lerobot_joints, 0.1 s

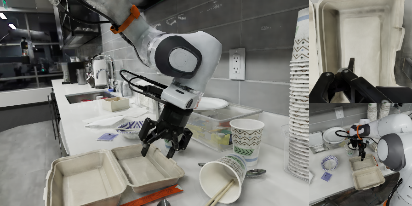R joints -45 27 27 -111 -1 112 92, 489 -137 36, -32 31 -89, 86 -29 -41, 79. Camera 151 -544 307, 63 75 -21, 75 -66 -7
{"j1.pos": -44.9, "j2.pos": 26.5, "j3.pos": 26.5, "j4.pos": -110.8, "j5.pos": -0.8, "j6.pos": 111.7, "j7.pos": 92.5, "grip.pos": 89}

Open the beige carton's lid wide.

{"j1.pos": -45.9, "j2.pos": 26.0, "j3.pos": 27.2, "j4.pos": -111.4, "j5.pos": 0.9, "j6.pos": 113.8, "j7.pos": 90.9, "grip.pos": 89}
